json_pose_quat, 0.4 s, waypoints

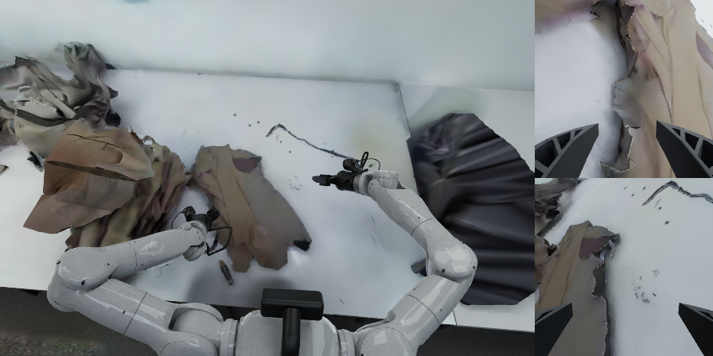R 600 -122 145, 45 71 -54, 46 -70 -54, 89. L 454 298 67, 72 -1 -69, 44 -77 47, 60. Camera -95 43 1141, 57 3 -82, 8 -100 1
{"right": {"position": [0.600, -0.122, 0.145], "rotation": [0.362, -0.867, -0.136, -0.314], "gripper": 0.089}, "left": {"position": [0.454, 0.298, 0.067], "rotation": [0.138, 0.866, 0.312, 0.366], "gripper": 0.060}}

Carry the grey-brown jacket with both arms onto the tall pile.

{"right": {"position": [0.610, 0.030, 0.063], "rotation": [0.306, -0.905, -0.165, -0.245]}}
